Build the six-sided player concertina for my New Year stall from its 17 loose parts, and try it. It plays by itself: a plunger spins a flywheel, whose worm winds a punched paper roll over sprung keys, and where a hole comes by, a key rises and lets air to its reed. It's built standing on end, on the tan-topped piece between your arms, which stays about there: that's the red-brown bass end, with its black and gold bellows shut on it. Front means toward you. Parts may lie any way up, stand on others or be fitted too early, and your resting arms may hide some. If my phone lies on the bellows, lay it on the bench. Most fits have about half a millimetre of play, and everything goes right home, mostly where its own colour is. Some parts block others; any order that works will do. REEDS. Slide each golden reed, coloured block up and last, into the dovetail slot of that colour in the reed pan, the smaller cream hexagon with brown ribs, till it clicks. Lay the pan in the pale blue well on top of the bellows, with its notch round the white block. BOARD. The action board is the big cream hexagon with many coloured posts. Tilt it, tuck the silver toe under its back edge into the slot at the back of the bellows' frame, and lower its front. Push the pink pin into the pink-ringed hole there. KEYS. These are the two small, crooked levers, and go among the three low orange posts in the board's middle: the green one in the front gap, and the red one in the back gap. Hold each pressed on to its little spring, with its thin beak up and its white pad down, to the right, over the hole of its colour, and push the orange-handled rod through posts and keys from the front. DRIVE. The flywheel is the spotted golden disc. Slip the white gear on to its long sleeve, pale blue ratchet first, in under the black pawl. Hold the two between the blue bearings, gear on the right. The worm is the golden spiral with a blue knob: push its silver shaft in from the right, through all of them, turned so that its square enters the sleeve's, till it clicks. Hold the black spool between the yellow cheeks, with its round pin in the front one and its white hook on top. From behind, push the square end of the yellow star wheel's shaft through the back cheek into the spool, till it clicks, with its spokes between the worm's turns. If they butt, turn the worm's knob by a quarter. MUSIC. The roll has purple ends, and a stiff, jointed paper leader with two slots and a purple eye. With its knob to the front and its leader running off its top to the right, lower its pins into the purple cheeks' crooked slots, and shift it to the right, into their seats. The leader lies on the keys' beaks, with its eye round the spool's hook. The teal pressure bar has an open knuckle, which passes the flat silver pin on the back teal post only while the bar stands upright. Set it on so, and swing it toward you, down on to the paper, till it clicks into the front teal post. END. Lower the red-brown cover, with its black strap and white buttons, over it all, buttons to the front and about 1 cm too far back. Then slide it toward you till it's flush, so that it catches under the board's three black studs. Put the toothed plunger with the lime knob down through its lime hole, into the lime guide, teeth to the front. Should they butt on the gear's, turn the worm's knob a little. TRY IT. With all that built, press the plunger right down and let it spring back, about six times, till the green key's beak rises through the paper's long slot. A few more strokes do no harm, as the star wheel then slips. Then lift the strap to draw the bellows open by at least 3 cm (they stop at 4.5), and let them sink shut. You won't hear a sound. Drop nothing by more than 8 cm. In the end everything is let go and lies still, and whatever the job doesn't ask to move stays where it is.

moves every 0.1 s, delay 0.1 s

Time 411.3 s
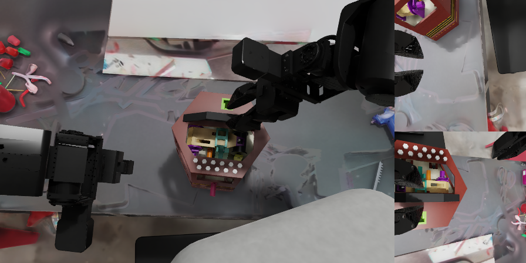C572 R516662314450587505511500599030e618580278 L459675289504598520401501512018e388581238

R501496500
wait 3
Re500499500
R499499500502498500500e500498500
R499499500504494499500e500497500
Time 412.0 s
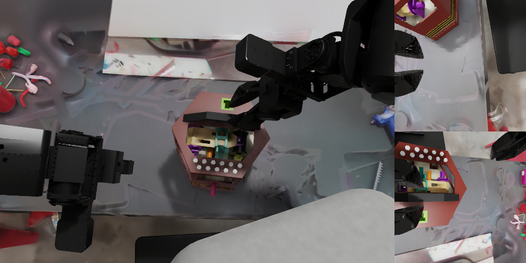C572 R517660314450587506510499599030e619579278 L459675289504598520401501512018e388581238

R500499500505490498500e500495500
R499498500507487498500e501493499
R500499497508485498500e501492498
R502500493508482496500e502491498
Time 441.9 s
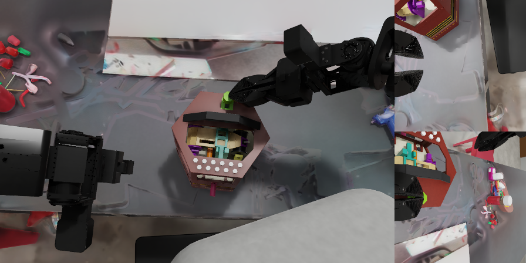C572 R518664326425565508511500599000e622574274 L459675289504598520401501512018e388581238

R496476504
R496476504
R496480504
R496486505
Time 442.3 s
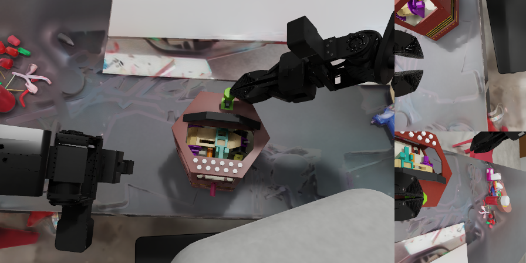C572 R518659326425565508511501599000e623571273 L459675289504598520401501512018e388581238

R496491504
R497498503
R497504503
R497509503
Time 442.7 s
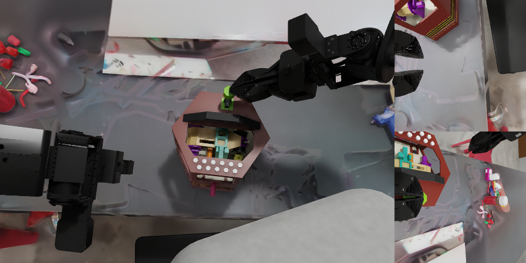C572 R517658326424565508511500599000e623571273 L459675289504598520401501512018e388581238

R498511503
R498507502
R499510502
R499512502
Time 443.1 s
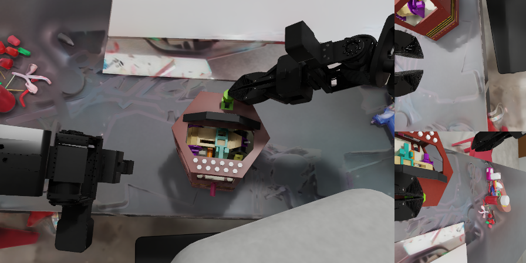C572 R517662326424564509511500599000e622574274 L459675289504598520401501512018e388581238

R499513502
R499513502
R498508502
R498503502
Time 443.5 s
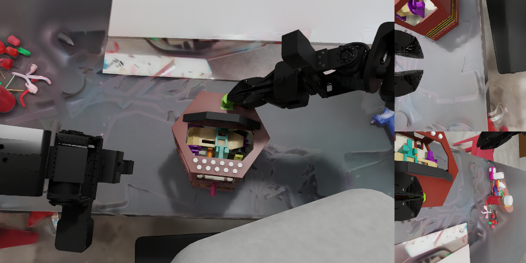C572 R517668326424564509511500599000e621576275 L459675289504598520401501512018e388581238

hold
R500495501
R500489501
R499484502
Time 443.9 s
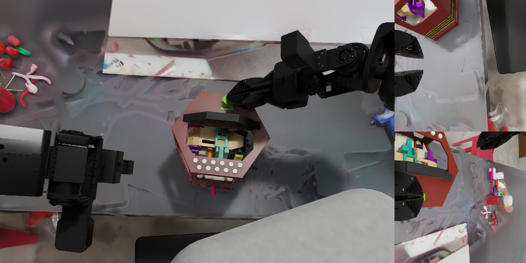C572 R517668326424564508511500599000e621576275 L459675289504598520401501512018e388581238

R498479503
R497482504
R496481504
R496479504
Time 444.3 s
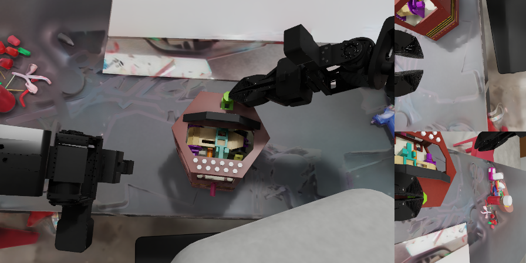C572 R518664326425565508511500599000e622574274 L459675289504598520401501512018e388581238

R496476504
R496476504
R496480504
R496486504
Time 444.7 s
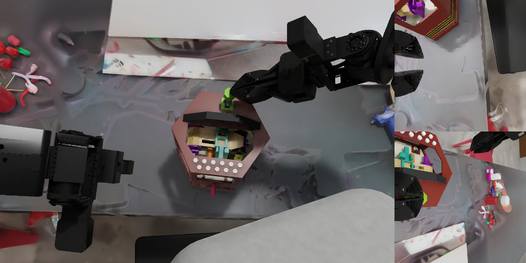C572 R518659326425565508511501599000e623571273 L459675289504598520401501512018e388581238

R496491504
R497498503
R496504503
R498511503
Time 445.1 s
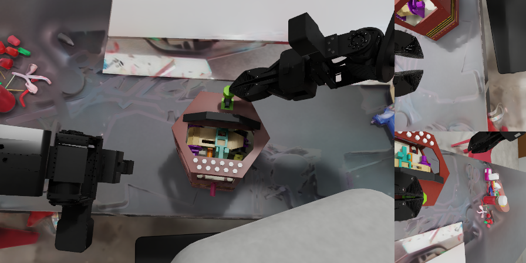C572 R517658326424564509511500599000e623571273 L459675289504598520401501512018e388581238

R499515501
R500511501
R501512500
R500513501
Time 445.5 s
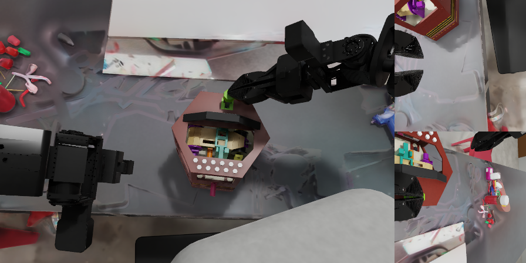C572 R517662327424564509511500599000e622574274 L459675289504598520401501512018e388581238

R500516500
R500517500
R500512500
R500506500
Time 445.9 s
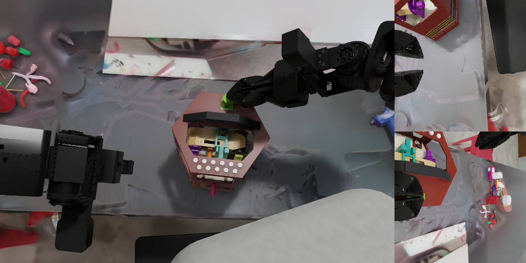C572 R516667327423564509511499599000e621576275 L459675289504598520401501512018e388581238

hold
R500496501
R500490501
R500484501
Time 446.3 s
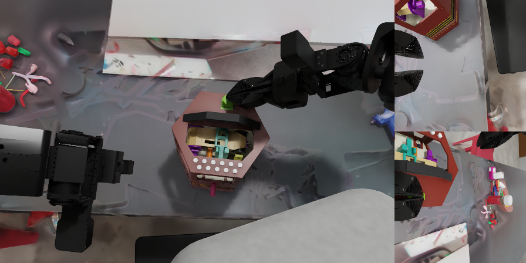C572 R517667327424564509511500599000e621576275 L459675289504598520401501512018e388581238

R499481502
R498484502
R498484503
R498482502
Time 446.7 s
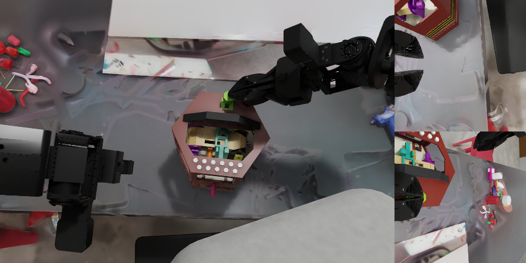C572 R517663326424565508511500599000e622573274 L459675289504598520401501512018e388581238

R498479503
R497479503
R497483503
R497489503
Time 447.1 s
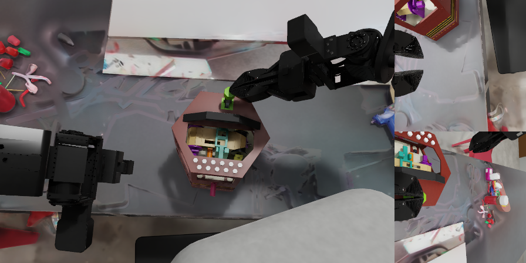C572 R517658326424565508511500599000e623571273 L459675289504598520401501512018e388581238

R498494502
R498501502
R498507502
R499512502
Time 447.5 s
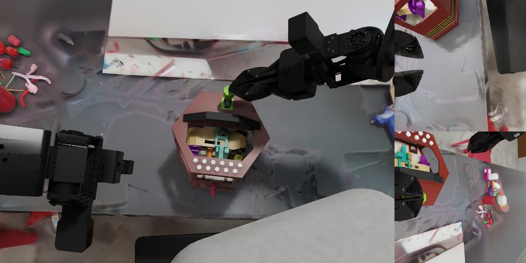C572 R517657327424564509511500599000e623571273 L459675289504598520401501512018e388581238

R499515501
R500512500
R502516499
R502516500
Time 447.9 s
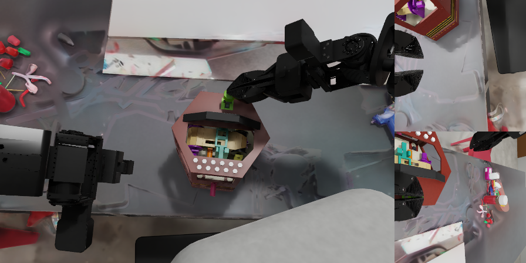C572 R516661327423564509511499599000e622574274 L459675289504598520401501512018e388581238

R501517500
R501517500
R500512500
R500506500
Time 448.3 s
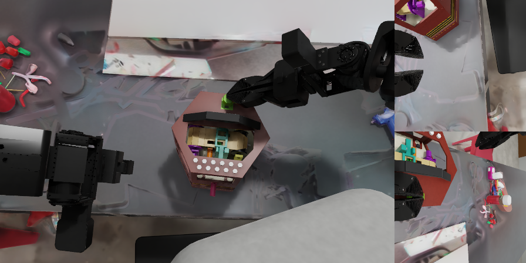C572 R516667327423564509511500599000e621576275 L459675289504598520401501512018e388581238

hold
R500496501
R500490501
R500484501
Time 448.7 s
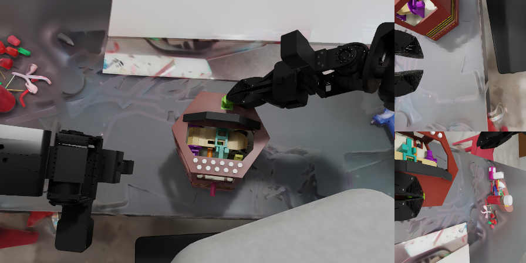C572 R517667327424564509511500599000e621576275 L459675289504598520401501512018e388581238

R499481501
R498484502
R498484502
R498481502
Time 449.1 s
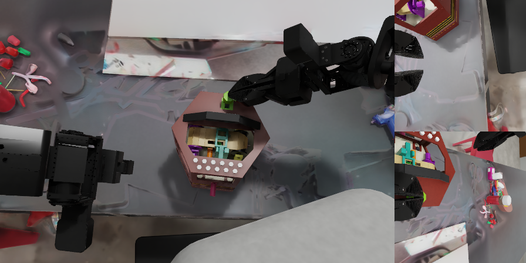C572 R517663326424565508511500599000e622573274 L459675289504598520401501512018e388581238

R497479503
R497478503
R497483502
R497489502
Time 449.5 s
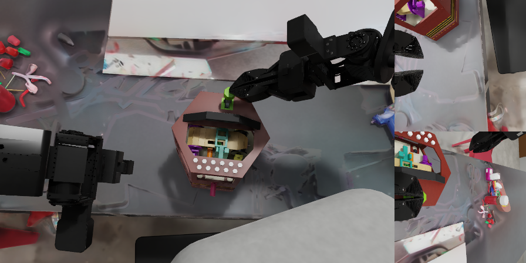C572 R517658326424565508511500599000e623571273 L459675289504598520401501512018e388581238

R498493502
R498494502
R498494502
R498495502
R498495502
R498496501
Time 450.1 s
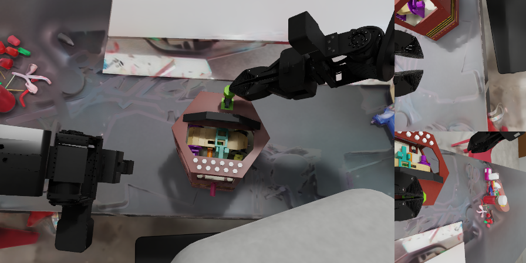C572 R517657327424565509511500599000e623570273 L459675289504598520401501512018e388581238

R498496501
R499497501
R499498501
hold
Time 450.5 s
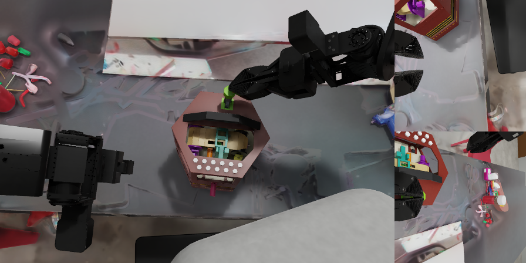C572 R517656327424564509511500599000e623570273 L459675289504598520401501512018e388581238

hold
R503495499
R507491497
R510489496
R507493497
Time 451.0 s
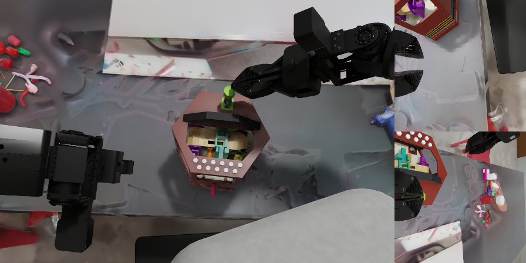C572 R518653326424564509511500599000e625570271 L459675289504598520401501512018e388581238

R504500493500500499514
R503505488500500499513
R503506485500500499511
R503506486
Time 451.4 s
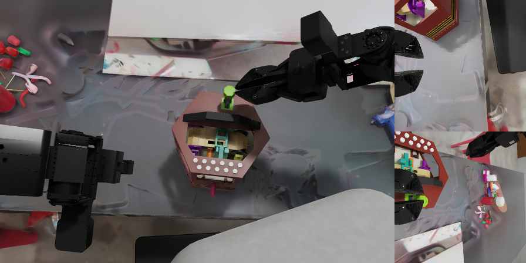C572 R520653323424564509511499599010e627569268 L459675289504598520401501512018e388581238

R502505488
R502505489
R502504492
R502506494499500500517
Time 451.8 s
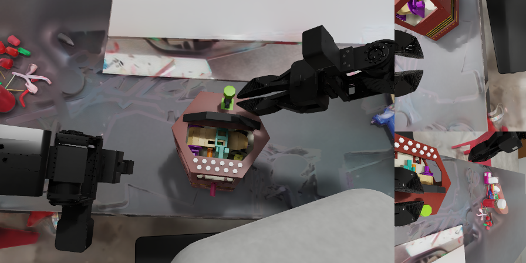C572 R520654319424564509511499599012e629570266 L459675289504598520401501512018e388581238

R502508496499500500517
R501509495500500500513
R502509496500500500505
R501508495
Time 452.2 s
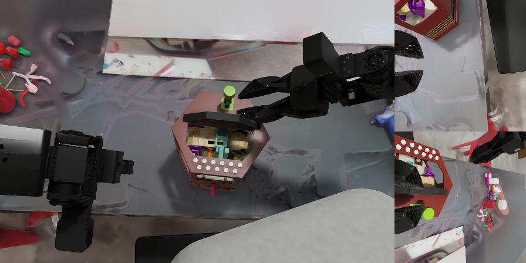C572 R521656317424564509511499599028e630570266 L459675289504598520401501512018e388581238

R501508496
R501507497
R501507496
R501507496
